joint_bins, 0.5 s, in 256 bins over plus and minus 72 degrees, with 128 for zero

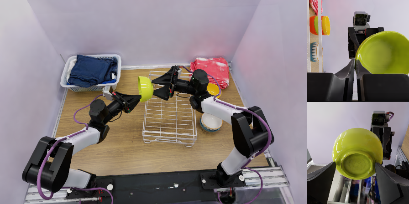R joints 21 96 58 44 -53 97, 342 -8 310, 27 96 7, -2 8 -100, 71. L joints -21 82 32 55 27 -96, 330 62 257, 67 -74 6, 1 9 100, 4. Camera -134 25 896, 56 -3 -83, -6 -100 0

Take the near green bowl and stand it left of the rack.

126 127 127 128 126 128 212 130 127 129 123 131 130 0
